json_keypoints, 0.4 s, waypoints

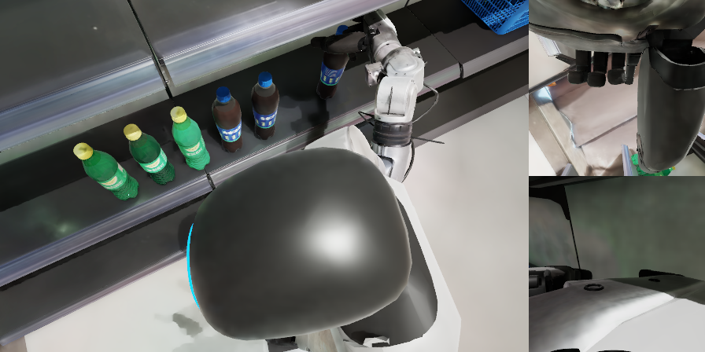R -97 -495 286, 77 -63 -11, -63 -77 -3, 61, tips -47 64 198, -47 142 205, -40 77 130, -64 82 125, -80 90 121. L 310 195 156, 84 -52 -15, 54 81 24, 104, tips 6 43 197, 11 170 209, 21 89 128, 40 92 130, 61 100 128. Camera 114 28 785, -6 -38 -92, -99 14 0
{"right": {"points": [-189.8, -419.5, 298.8, -71.6, -463.5, 287.4, -123.2, -526.3, 284.7], "thumb": [-46.5, 64.0, 197.6], "index": [-46.6, 141.8, 205.1], "middle": [-39.8, 76.9, 129.6], "ring": [-63.9, 81.9, 124.5], "little": [-80.4, 89.7, 121.1]}, "left": {"points": [208.4, 256.8, 174.5, 342.9, 244.9, 171.3, 276.2, 144.7, 141.5], "thumb": [5.7, 43.5, 197.1], "index": [10.7, 169.7, 208.8], "middle": [21.1, 89.2, 127.5], "ring": [39.8, 91.9, 129.5], "little": [61.0, 99.7, 128.4]}}

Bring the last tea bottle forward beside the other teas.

{"right": {"points": [-217.3, -430.9, 301.1, -111.2, -499.7, 282.3, -181.9, -552.1, 280.9], "thumb": [-46.4, 64.5, 197.5], "index": [-46.6, 141.2, 205.1]}, "left": {"points": [208.5, 256.8, 174.6, 343.0, 244.9, 171.4, 276.3, 144.7, 141.6]}}
